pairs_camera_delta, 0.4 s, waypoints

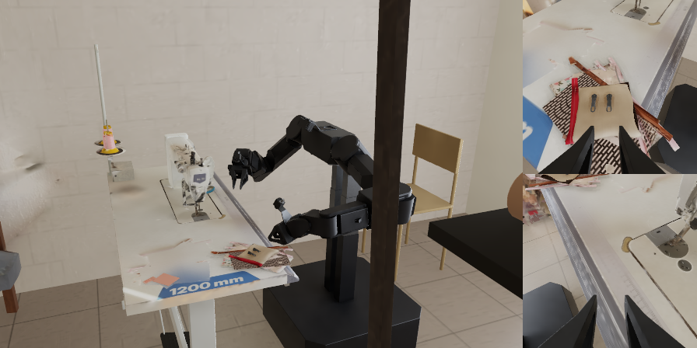R -103 53 1963, -12 82 -56, -99 -5 14, 27. L 40 205 1504, -64 37 67, 62 -27 74, 24. Base. Camera 805, 0 -94 -34

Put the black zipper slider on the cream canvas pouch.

R: position x=+0 y=+0 z=+0 grip=+1 | L: position x=-2 y=-2 z=-1 rotation rx=+0.1 ry=-0.1 rz=+0.3 grip=+1
